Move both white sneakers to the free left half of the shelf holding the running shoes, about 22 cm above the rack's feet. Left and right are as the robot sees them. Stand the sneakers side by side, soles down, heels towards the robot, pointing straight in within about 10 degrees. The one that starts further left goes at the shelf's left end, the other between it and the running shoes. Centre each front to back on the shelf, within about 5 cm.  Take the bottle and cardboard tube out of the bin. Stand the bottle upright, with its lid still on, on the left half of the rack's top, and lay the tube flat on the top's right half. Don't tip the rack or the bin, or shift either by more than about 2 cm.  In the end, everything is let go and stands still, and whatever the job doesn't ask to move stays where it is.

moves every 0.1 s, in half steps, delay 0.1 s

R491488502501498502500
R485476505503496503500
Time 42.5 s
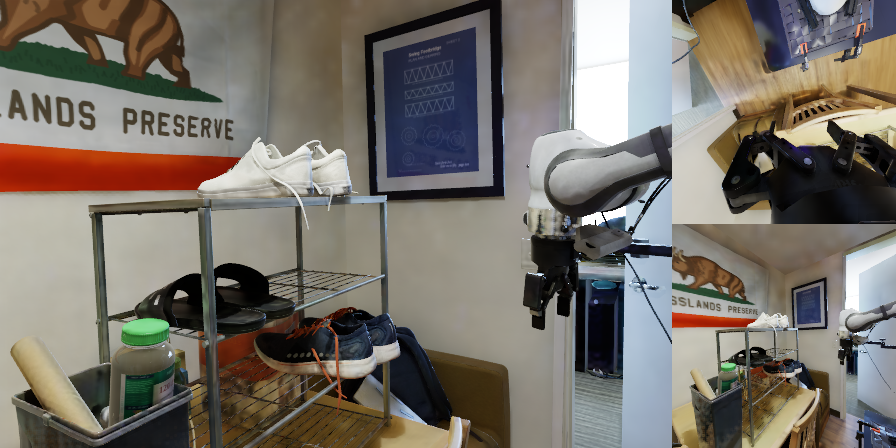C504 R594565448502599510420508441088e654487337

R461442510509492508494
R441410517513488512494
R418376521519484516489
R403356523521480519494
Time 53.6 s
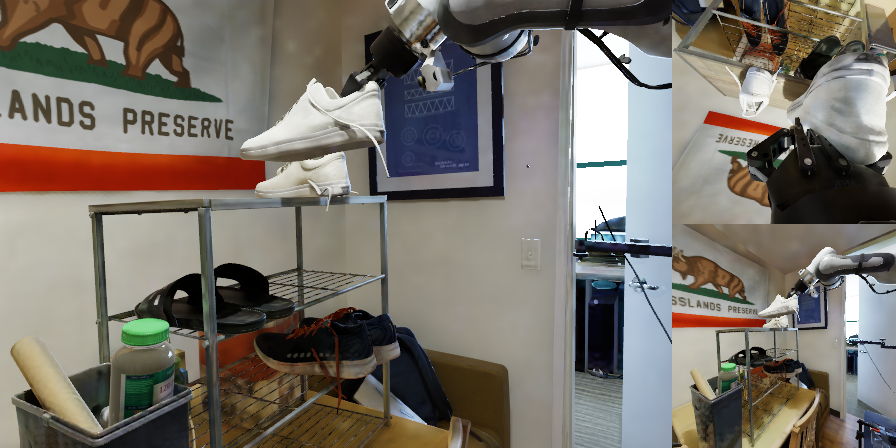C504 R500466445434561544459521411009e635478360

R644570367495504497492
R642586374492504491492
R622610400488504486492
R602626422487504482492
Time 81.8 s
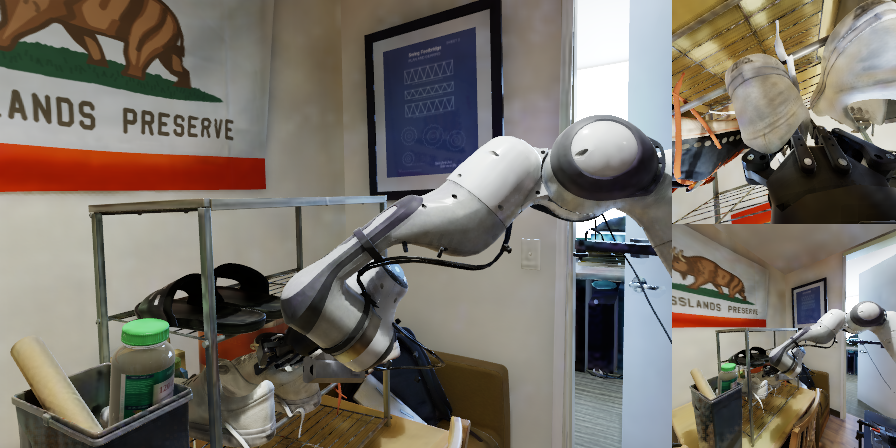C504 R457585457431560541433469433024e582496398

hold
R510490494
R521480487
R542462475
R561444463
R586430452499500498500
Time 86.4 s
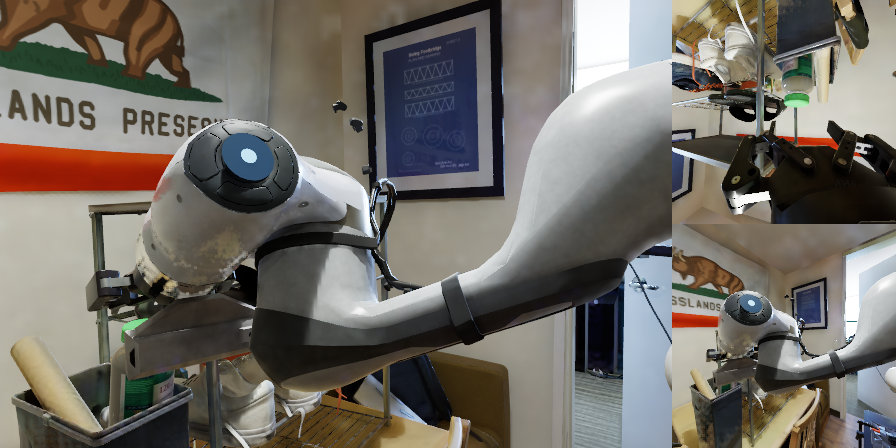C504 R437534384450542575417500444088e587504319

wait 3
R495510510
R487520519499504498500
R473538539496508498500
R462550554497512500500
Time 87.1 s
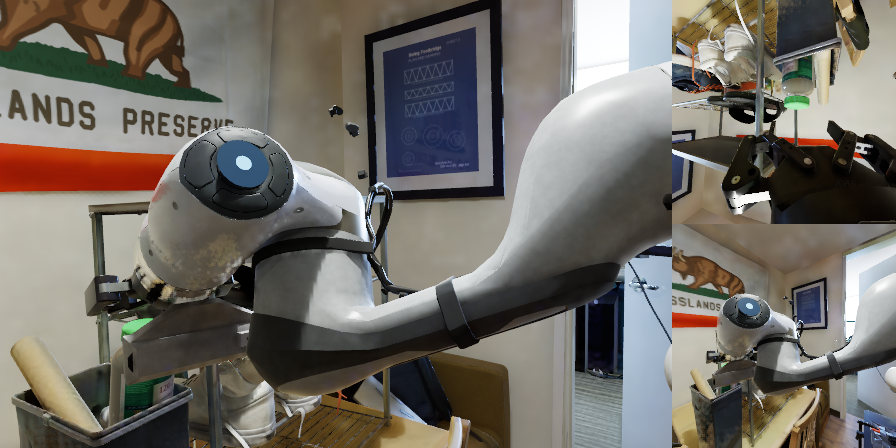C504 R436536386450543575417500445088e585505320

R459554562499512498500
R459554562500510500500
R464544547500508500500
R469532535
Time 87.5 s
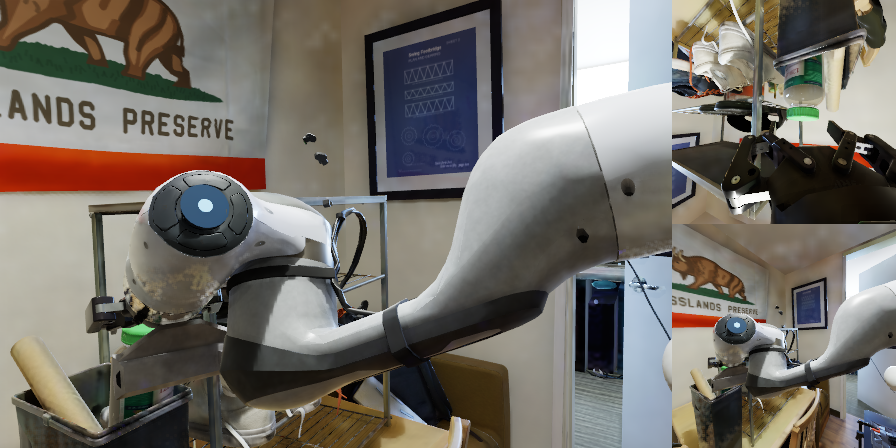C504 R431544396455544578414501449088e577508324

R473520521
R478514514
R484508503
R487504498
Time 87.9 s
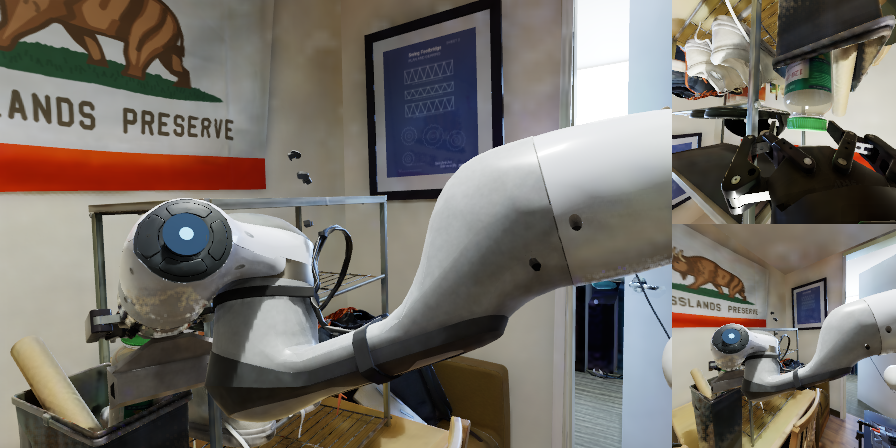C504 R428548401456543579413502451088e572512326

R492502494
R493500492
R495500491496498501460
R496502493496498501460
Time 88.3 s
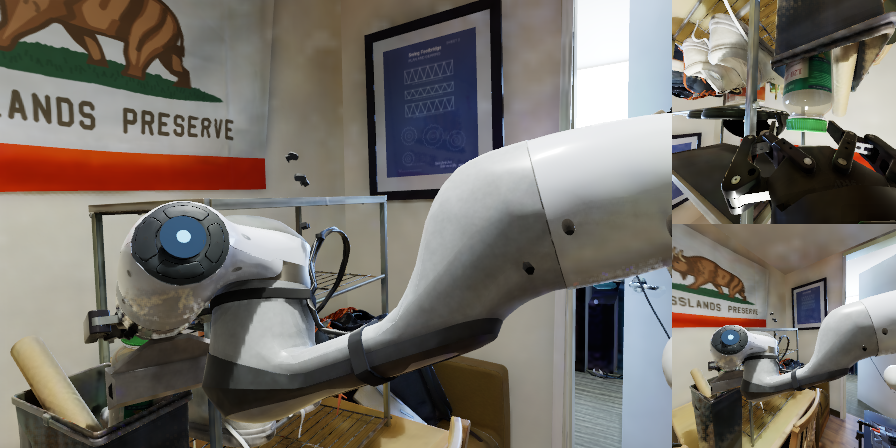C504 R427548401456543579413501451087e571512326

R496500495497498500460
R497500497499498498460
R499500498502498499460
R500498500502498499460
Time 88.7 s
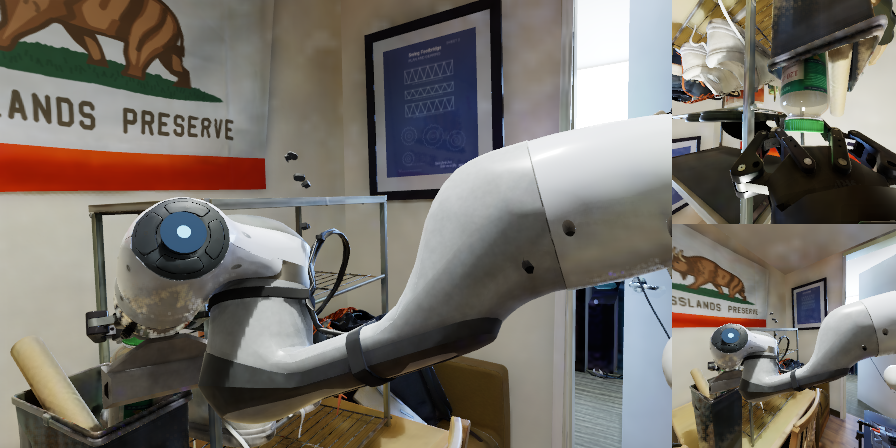C504 R427548400455544578413499450061e571512326

R501498502502500499460
R501498502502500499460
hold
hold
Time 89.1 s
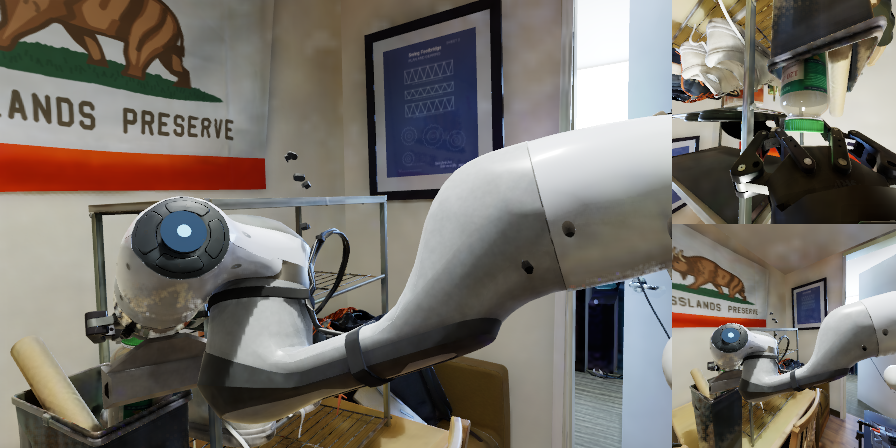C504 R426548400455544577413500450061e571513326

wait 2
R504484502
R506470500
R507436499
R510406496
R516392494
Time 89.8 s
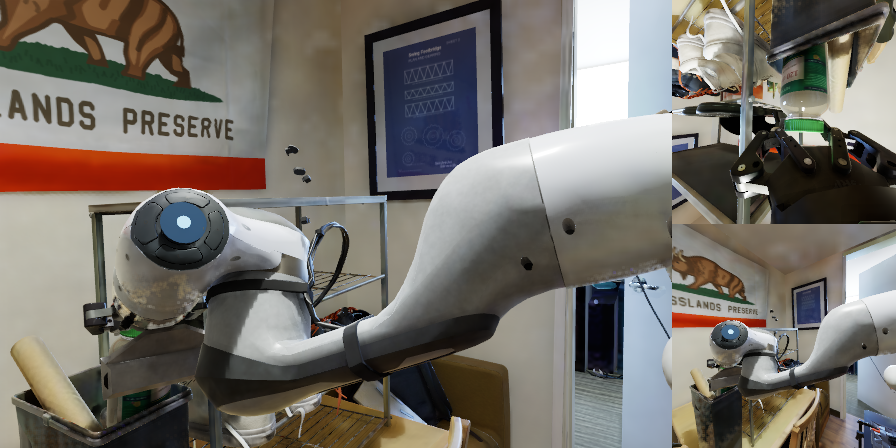C504 R425543401454542578414500449061e571512326

R522390492495504497490
R523414490495504497490
R522438492492502497490e519474510
R520470493493502495490
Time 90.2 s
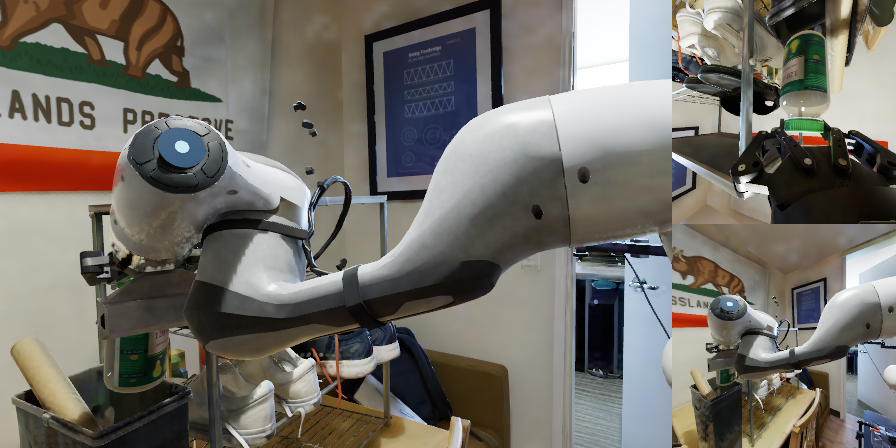C504 R426528400453541578414500449061e572509328

R519488494495504497490
R517498496495504497490
R516500497497504497490
R517500498497506497490
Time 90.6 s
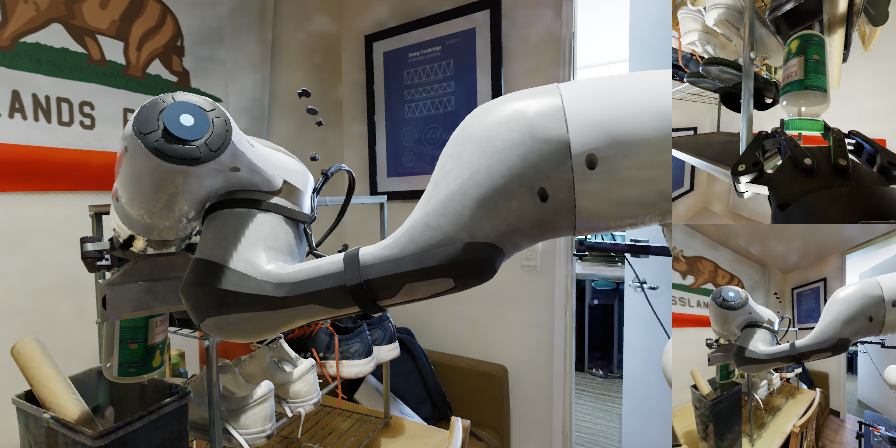C504 R426526400453542577415500448061e573508328

R517500498497506497490
R514498498
R509496498
R504496499
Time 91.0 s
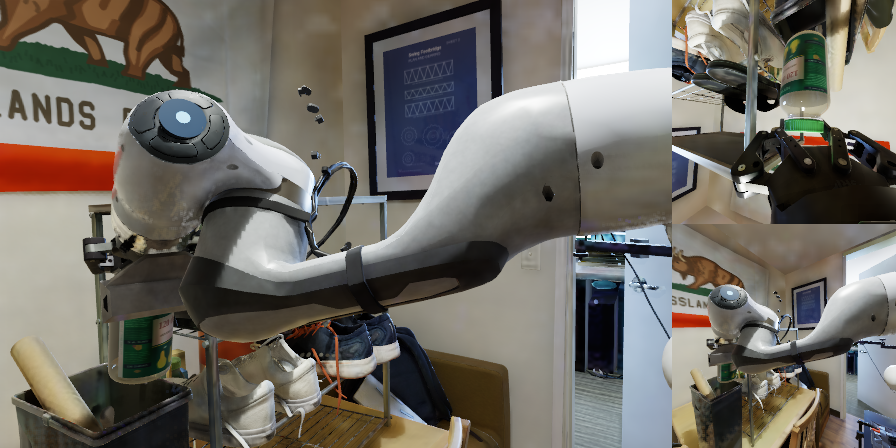C504 R428526399455543578413501450061e574508328

hold
hold
hold
hold
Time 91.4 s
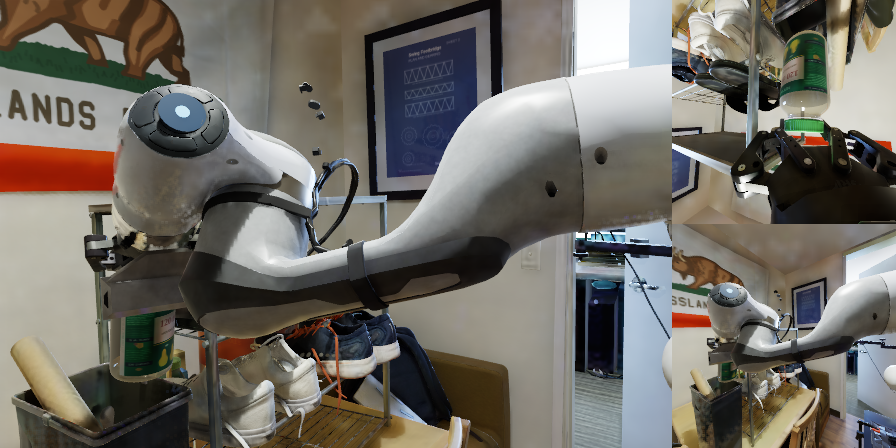C504 R428525400456544578413501450061e574508328

hold
R499504498
R499504498
R499504498
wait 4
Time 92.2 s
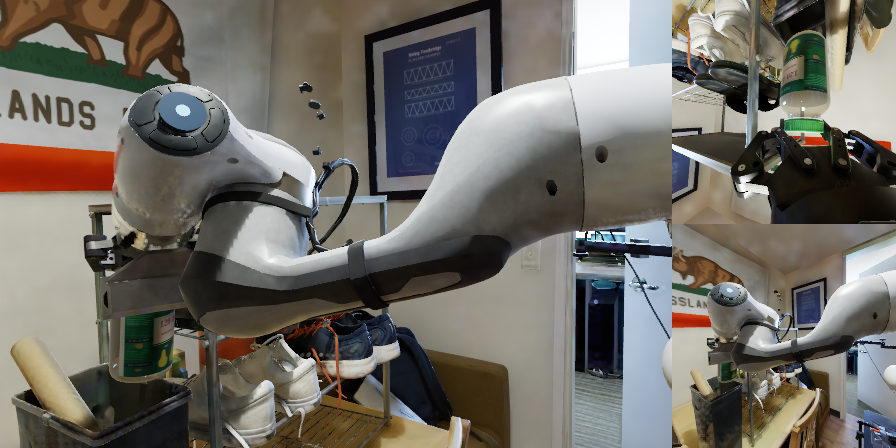C504 R428525399456544578413501450061e574507328

hold
R506486498500496500490
R511472491500494500490
R527432476502484499490
R542396463504476499490
R559364455506466498490
R569352451505460496490
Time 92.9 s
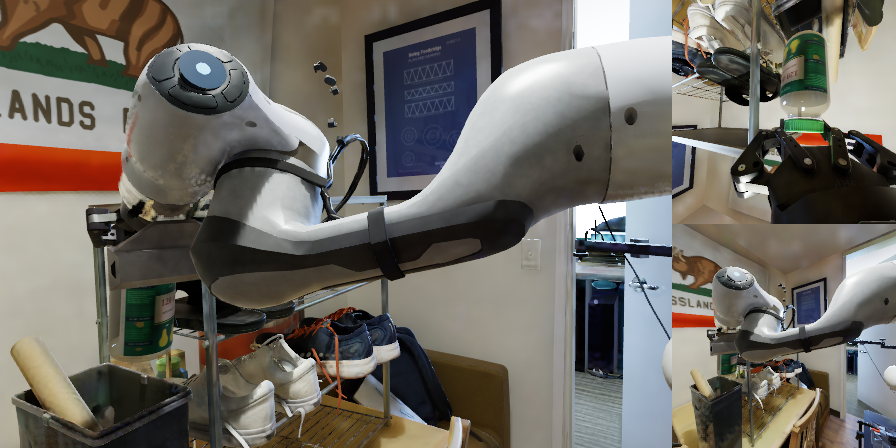C504 R431514396451542576416500446061e579502329

R573350456503456495490
R572354461502454493490
R567358474502452490490e612420572
R562360483502450490490e599430584
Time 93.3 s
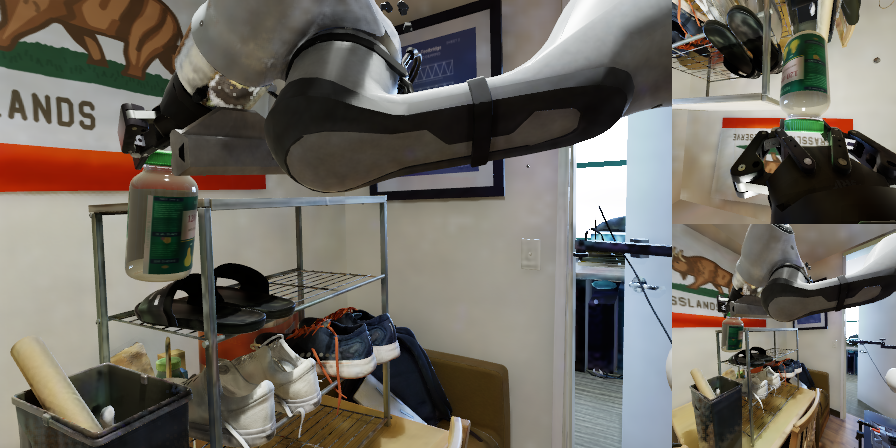C504 R441487389438541567427502432061e596490333

R553358507502448490490
R547358523502448490490
R531370560499450490490
R521384588498454489490
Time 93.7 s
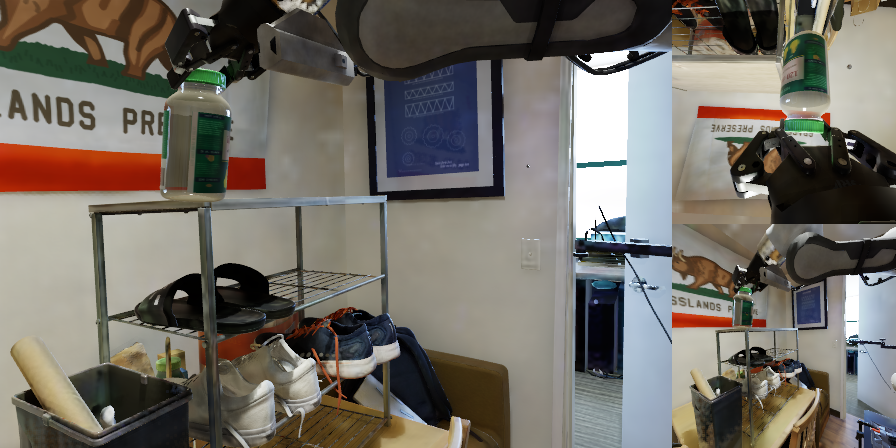C504 R451463391427542553444506417061e607481347

R502420622497462487490
R490444641494466487490
R475476651492472488490
R463494656494478490490
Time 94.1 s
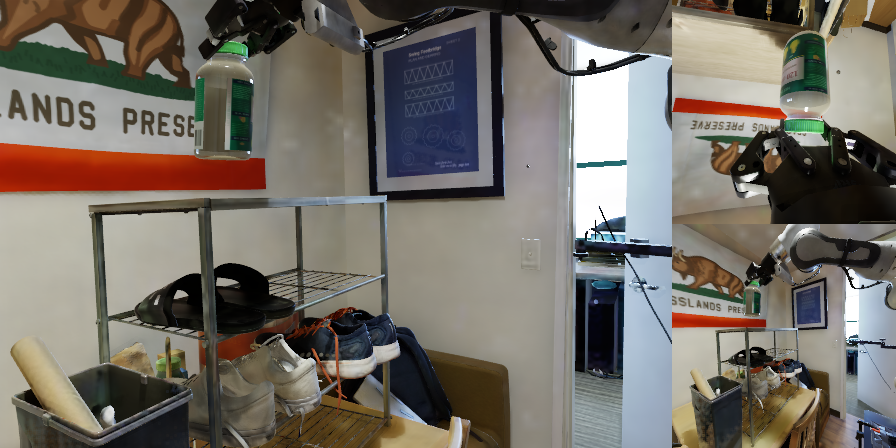C504 R454451412423548541457508410061e606479367

R454510640493482492490
R450520620495486494490
R455528589496488495490
R463530564499490496490
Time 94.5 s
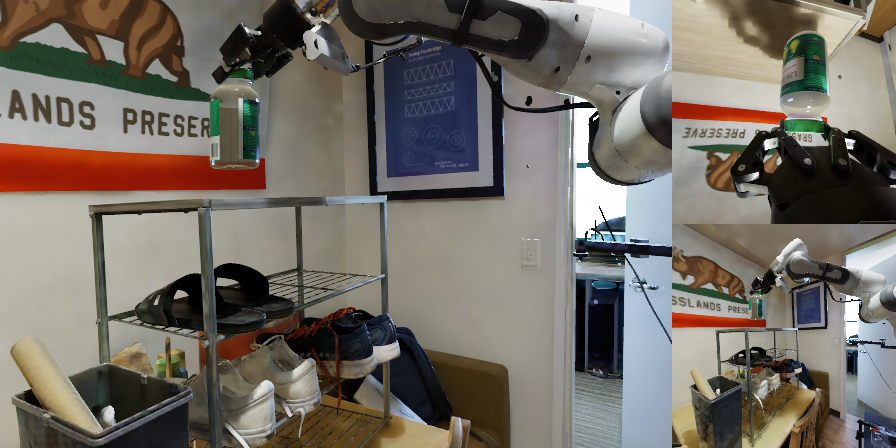C504 R450454438423553535462506408061e598484389

R474532531502494496490
R482534510504496499490
R488528492507496499490
R491522484510496499490
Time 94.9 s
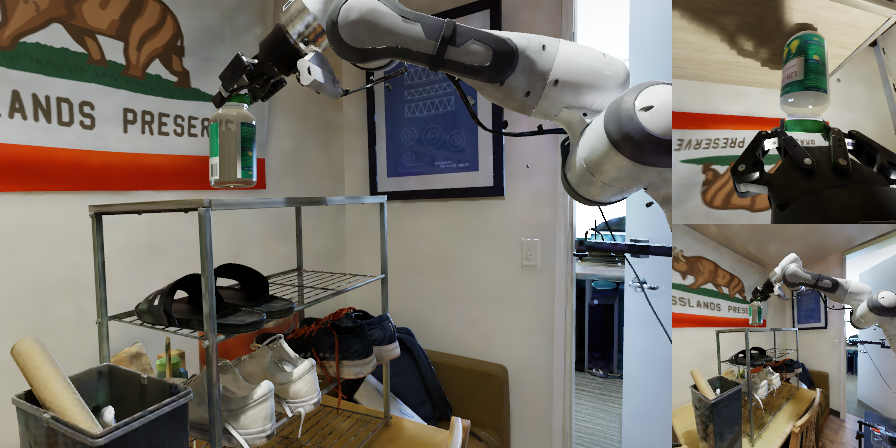C504 R447461447423556531464503407061e593489396

R494520478508496501490
R497518479508498501490e525478471
R499512477508498501490e524478469
R503504479508500501490
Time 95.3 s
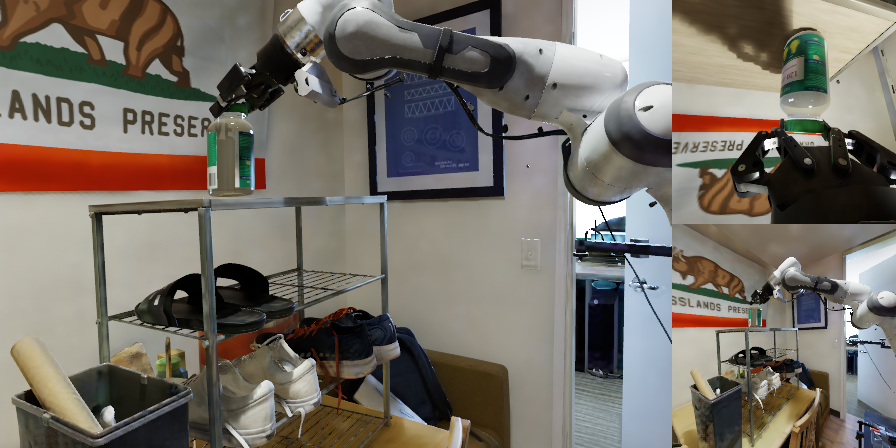C504 R445465447423556530465502406061e594489397

R504498483511500501490
R505494485511500501490
R505496488510500502527
R505496488508500501527
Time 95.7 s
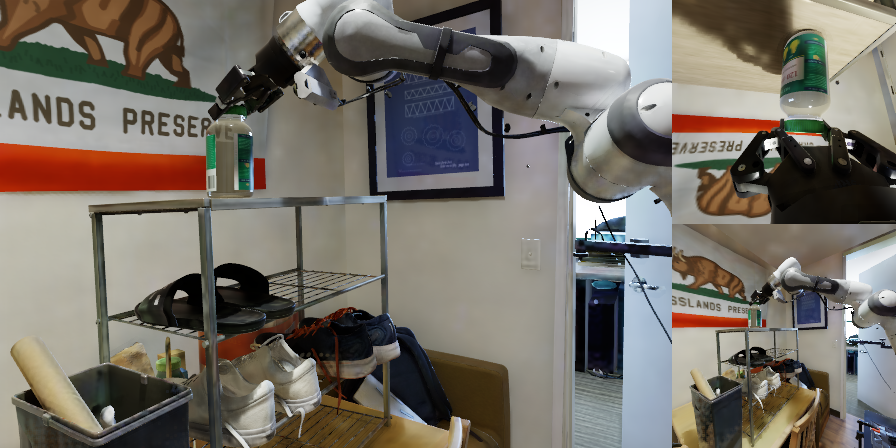C504 R445466446423556530465503406061e595488396

R505498488508500501527
R505498488507500499520
R502500490504500499512
R500502494
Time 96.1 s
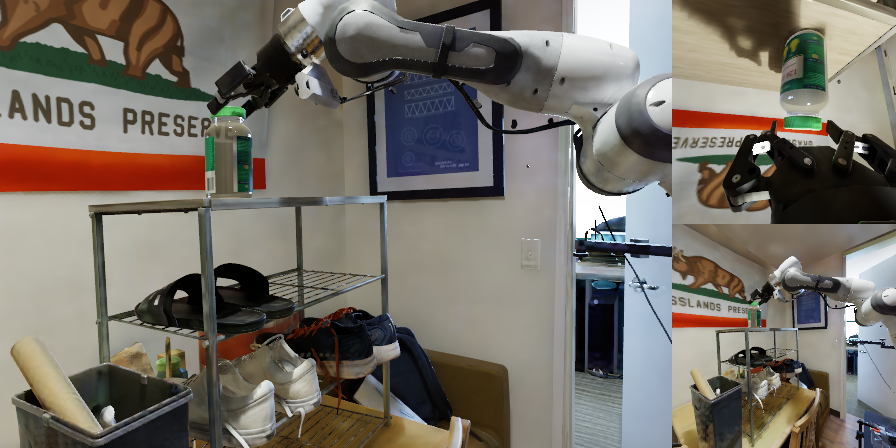C504 R446465445423554532465506406087e597486394

hold
hold
hold
hold
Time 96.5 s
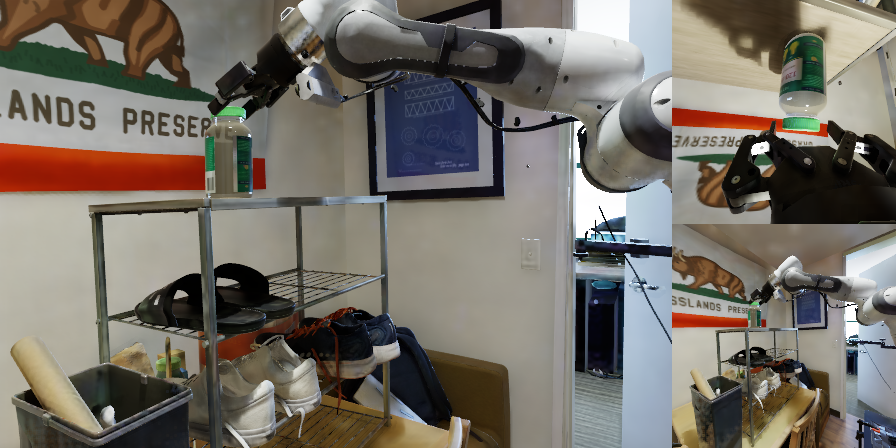C504 R446465445423555533465507407088e597486393

R496498498
R496498498
R496498498
R496498498
R496498498
R496498498
R496498498
R496498498
R496498498
R497496497
R497496497
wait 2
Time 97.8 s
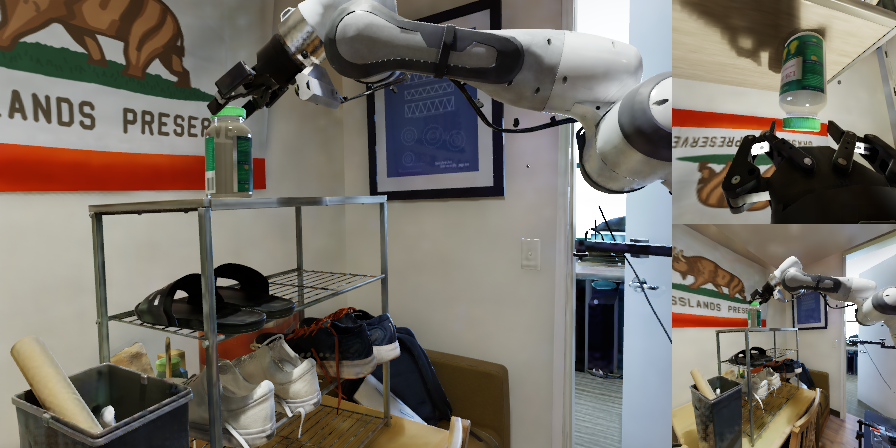C504 R446465445423554532465506406088e597486393

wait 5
R513494497
R525484492
R554466480
R583450471
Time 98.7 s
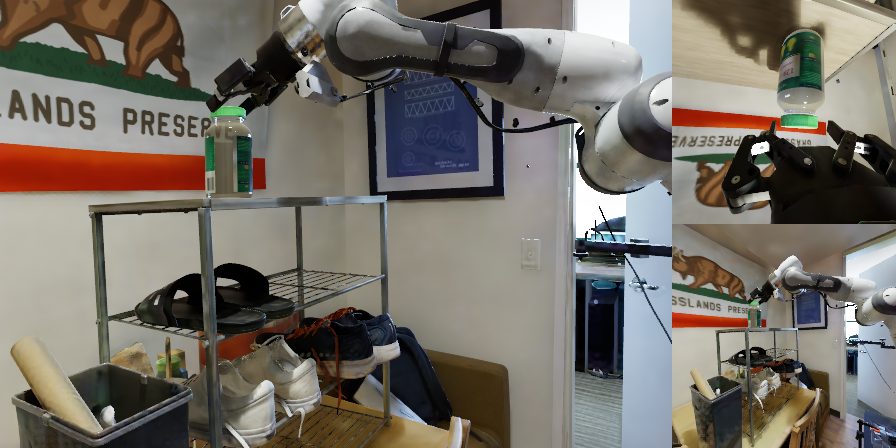C504 R446463444421554531467505406088e598486392

R601450461502506496500
R604466452503510492500
R579512432505512488500
R553552420504516486500
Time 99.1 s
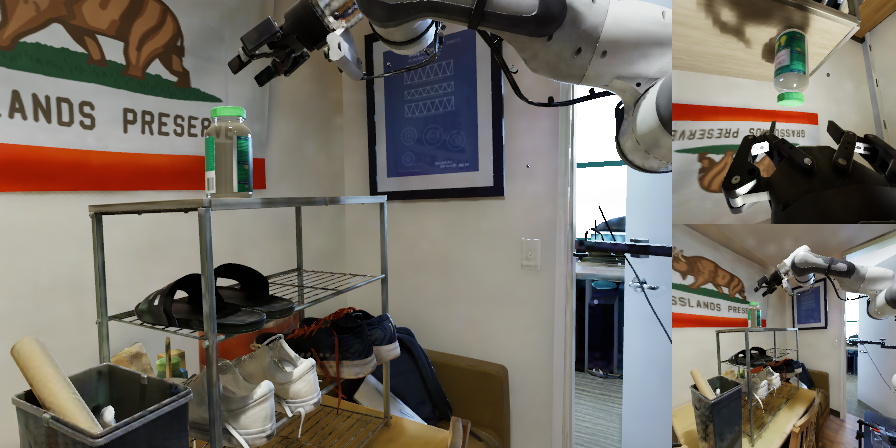C504 R457450436417551525472501404088e605481382

R528592401502520487500
R519610396502524490500
R512618395500526494500
R508616396502526499500
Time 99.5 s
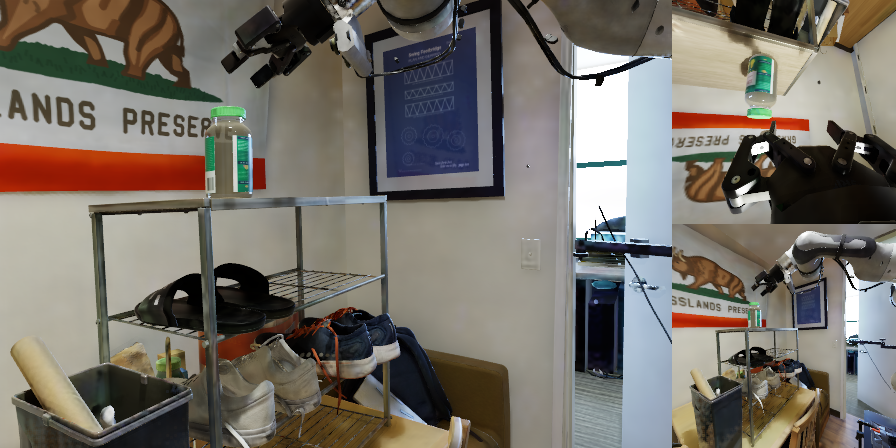C504 R458459415420555523473501404088e608479360

R501620404498528501500
R497624410495528504500
R486632422494526505495e512530400
R475640429492524507495e501532415
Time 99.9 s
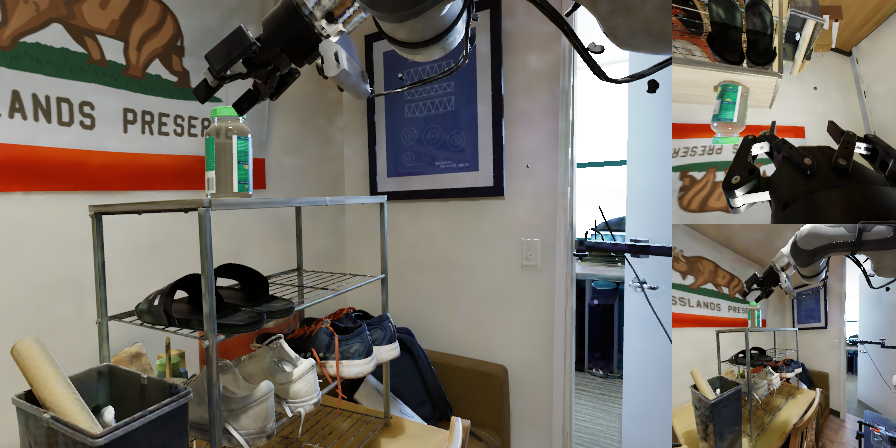C504 R455474393422556526468500405088e610481343

R461652446492524507493
R452656460492522507500
R441662487492524507493
R431664509492524507500
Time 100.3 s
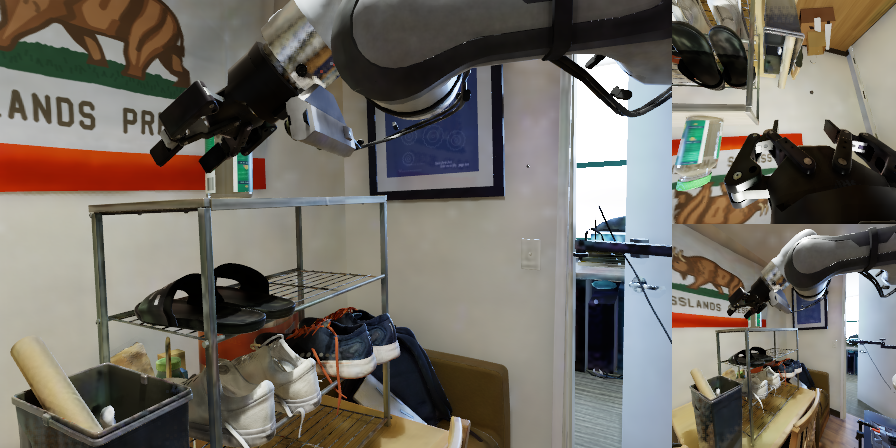C504 R447495376422557526465495407080e609485335

R421664534492522507492
R416662549492522507500
R409660563492522507491
R403658571491520505495
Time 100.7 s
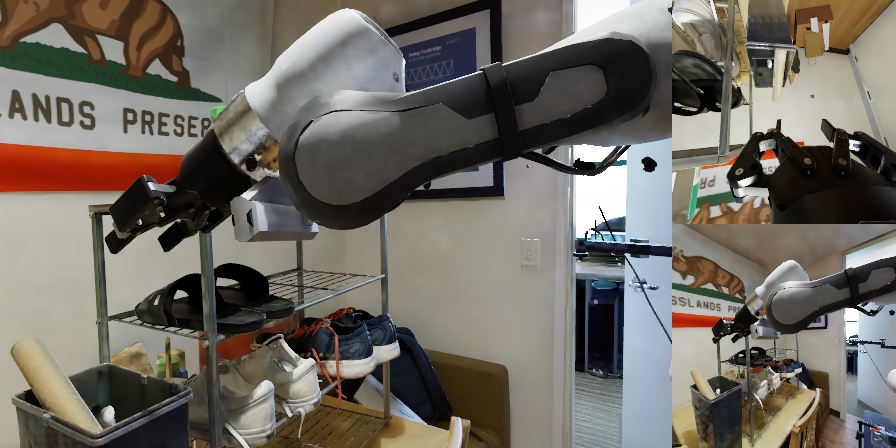C504 R436519374422557527461490408071e598489333

R393650582494520505493
R384644589494520505500
R379630605497518505495
R374620617497516505500
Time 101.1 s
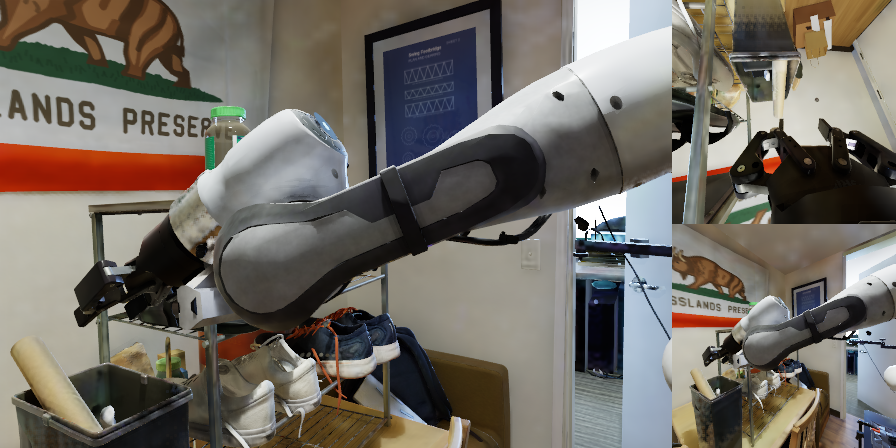C504 R422539380423557528457486411063e582497336

R385596621498512504500
R396576619500510503500
R421552598501508504500
R440538578500506503500
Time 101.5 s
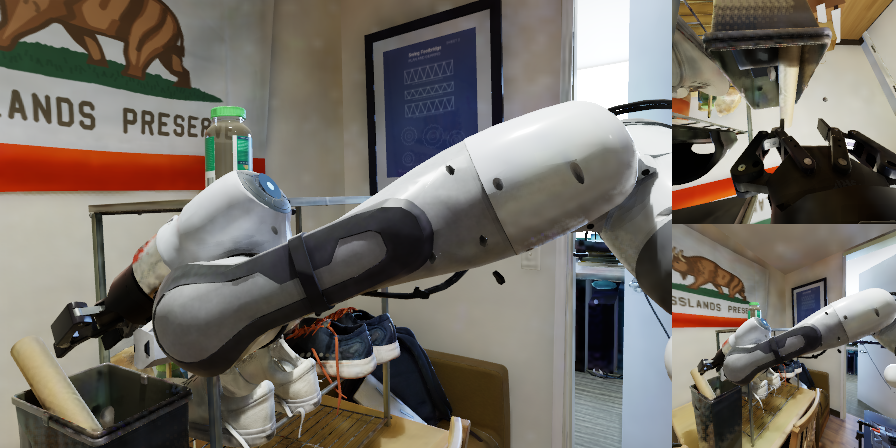C504 R408551392423557530454484413061e566507342

R461532552
R475528538
R486530533
R492530533
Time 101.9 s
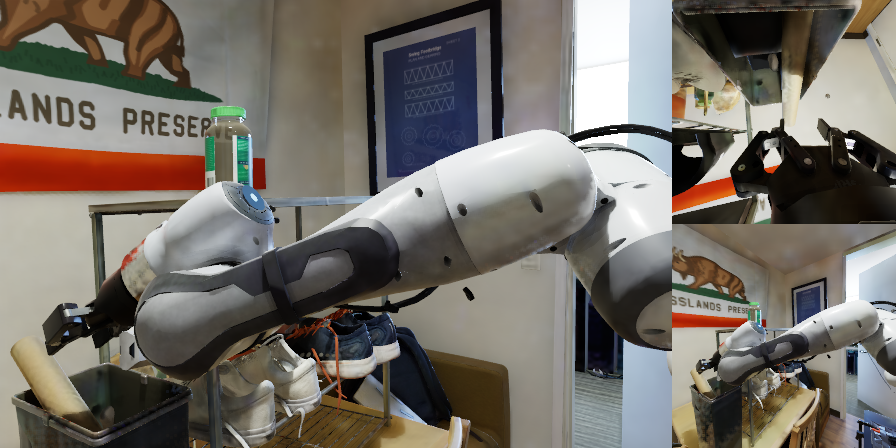C504 R403551396422555531454484413061e561512345

R495534536497504497500
R496534538499506496500
R496530535
R496520522
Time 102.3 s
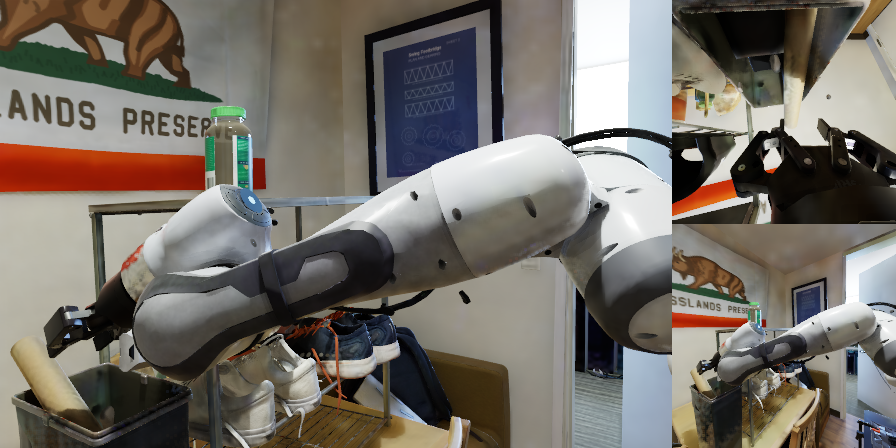C504 R402553399423556531453483413061e560513346

R497508508
hold
R499494496
R502494496
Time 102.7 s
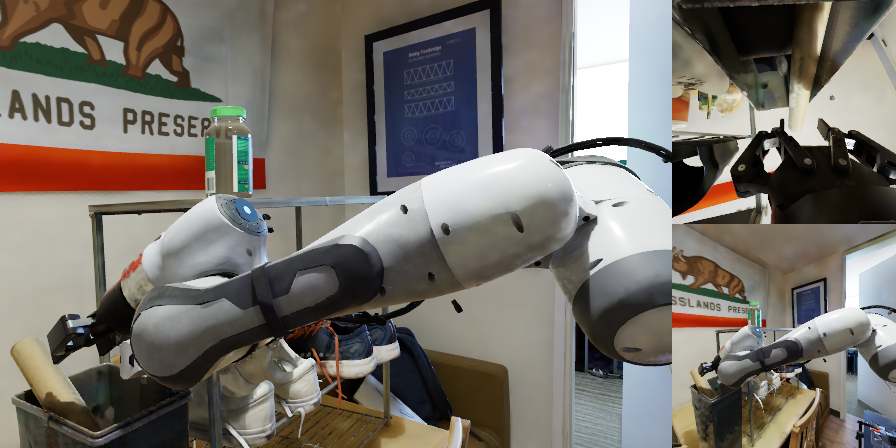C504 R401556401424556532452484414061e559515347

R503496500
R504500502
R505500503
R505500503
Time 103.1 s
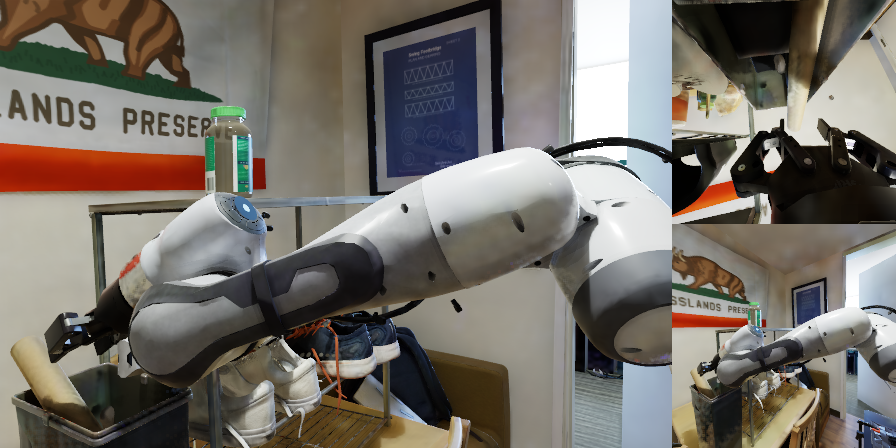C504 R401555400424556532452484414061e559515347

R504500502
R504500502
R504500499
R504502499
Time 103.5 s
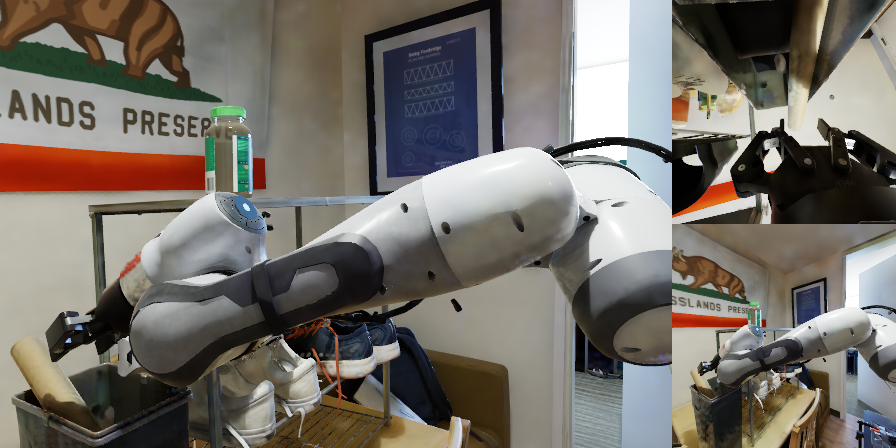C504 R401555401424556532452484414061e559515347

R504502499
R504502499
R504502499
R504502499
R504502499
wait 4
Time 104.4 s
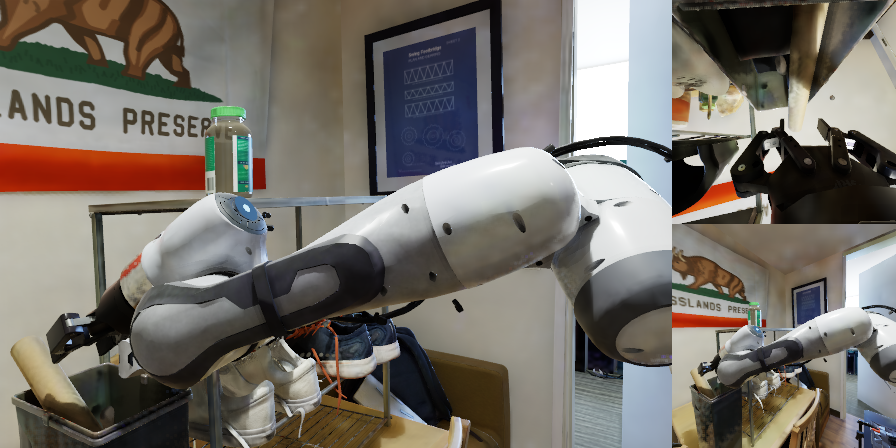C504 R402555401424556532451484414061e558516347

hold
R490504504
R480512507
R458528515
R436544524
R420552530
R413554533
R417548527
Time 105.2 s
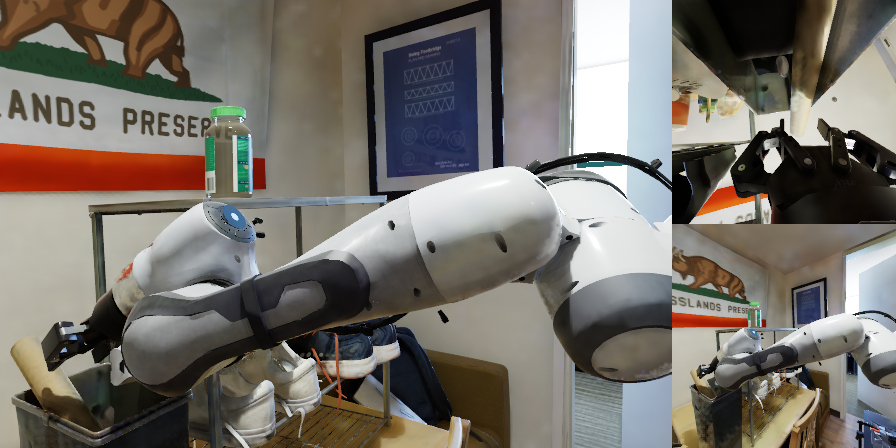C504 R398560403425558533450484415061e555521349

R426540519
R435530511
R444524506
R456514504
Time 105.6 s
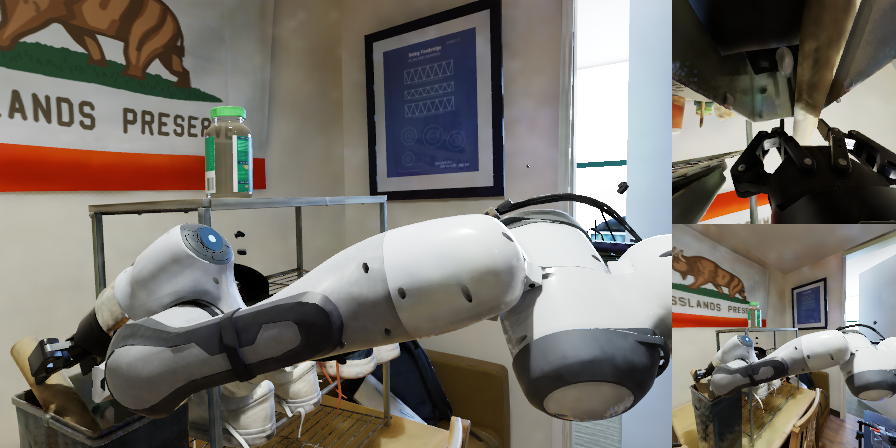C504 R391565407425557534450485415061e549530355

R466510503
R474506501
R479504500
R482504500498498501460
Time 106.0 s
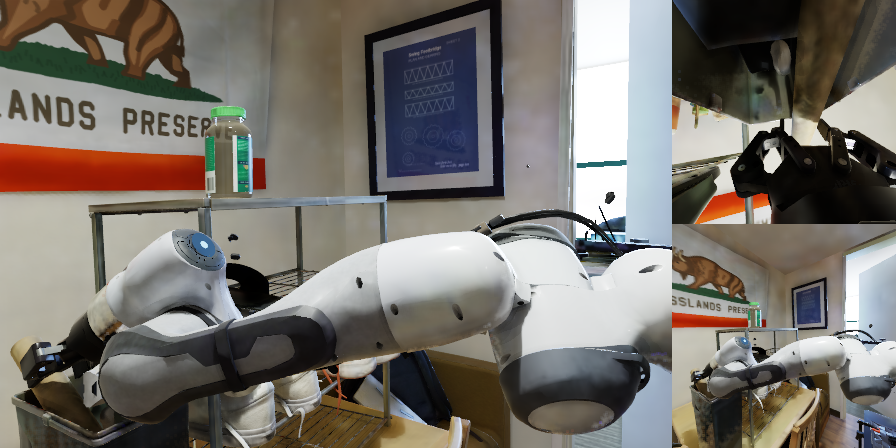C504 R388567407425557533450485415061e548535358

R482500497500496503460
R482492492498496504460
R485484486500496503460
R490482485500496503461
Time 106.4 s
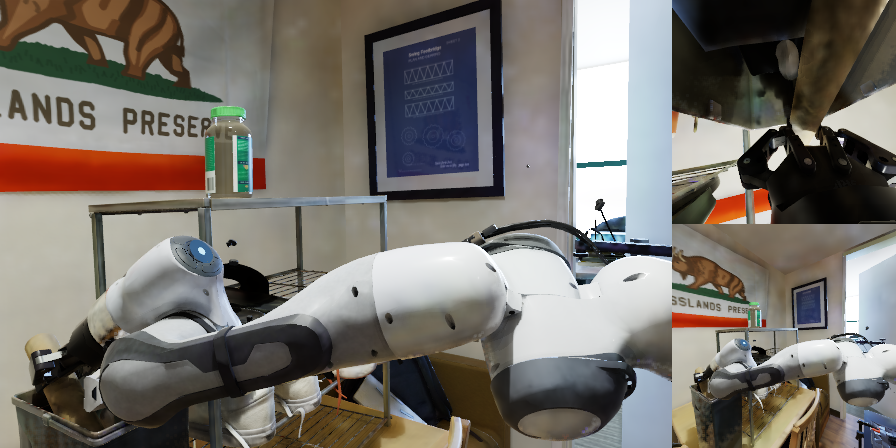C504 R387569409425557533450484415037e547537360

R495486488500498503466
R499492493500500500466
R502498496500500500466
hold
